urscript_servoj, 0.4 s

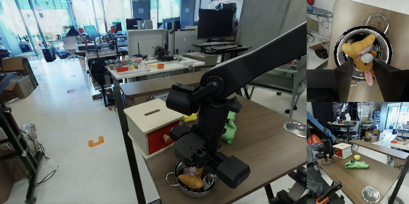R joints 31 148 109 -49 -8 -72, 401 263 28, -3 13 -99, 98 22 0, 28. Camera 199 450 365, 84 -30 -46, -36 -93 -4
servoj([0.5345, 2.5756, 1.8945, -0.8519, -0.1309, -1.2522])
rq_move(170)

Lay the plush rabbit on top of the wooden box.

servoj([0.5335, 2.5288, 1.9043, -0.9053, -0.1318, -1.2489])
rq_move(219)
